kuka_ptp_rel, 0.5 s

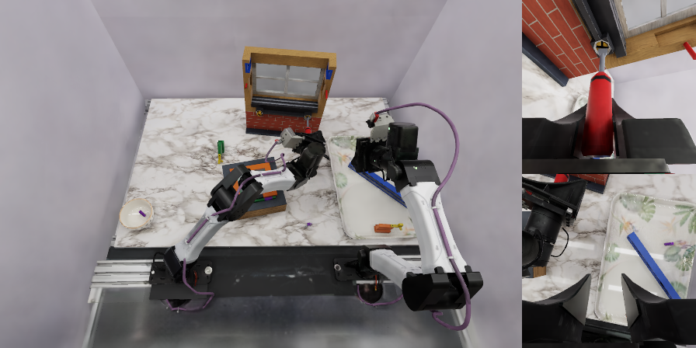R joints 1 60 65 -46 -8 -6, 286 -278 236, 73 15 -66, 20 -98 -1, 42. L joints -55 140 101 30 -48 -75, 465 -177 134, 99 -11 -11, 5 -38 92, 19. Camera -167 47 949, 50 -1 -87, -2 -100 0

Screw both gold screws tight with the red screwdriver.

R: GRIP(42.1)
L: PTP_REL {A1 0.03, A2 0.11, A3 0.06, A4 -0.25, A5 -0.18, A6 -7.22}
L: GRIP(0.0)
